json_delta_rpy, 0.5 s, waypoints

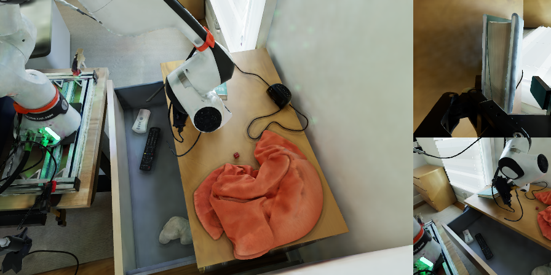R 516 62 90, 1 77 -64, 5 63 77, 63. Camera 479 -539 843, 4 47 -88, 100 -6 1

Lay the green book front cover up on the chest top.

{"arm": {"position": {"x": 4.4, "y": -30.5, "z": -48.2}, "rotation": {"roll": -0.5, "pitch": -1.7, "yaw": 0.2}, "grip": 0.70}}
